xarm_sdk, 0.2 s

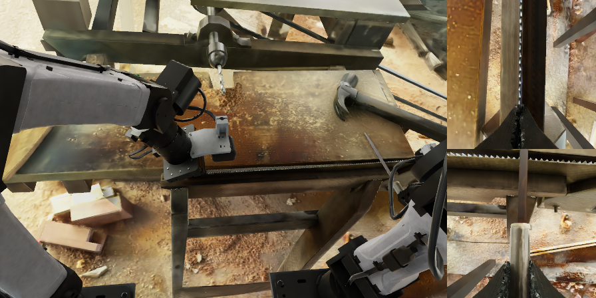R 156 -407 38, 51 5 -86, 8 -100 -1, 15. L 234 -2 40, 0 -41 -91, -100 -5 2, 2. Camera -86 5 585, 57 -9 -82, -8 -100 5
right.set_servo_cartesian([156.4, -407.1, 37.8, -179.3, -31.1, 4.5])
right.set_gripper_position(136)
left.set_servo_cartesian([233.7, -2.3, 39.5, 178.4, -24.2, -86.6])
left.set_gripper_position(22)

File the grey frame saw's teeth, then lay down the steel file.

right.set_servo_cartesian([175.1, -406.4, 25.0, -179.2, -27.6, 2.0])
right.set_gripper_position(0)
left.set_gripper_position(0)
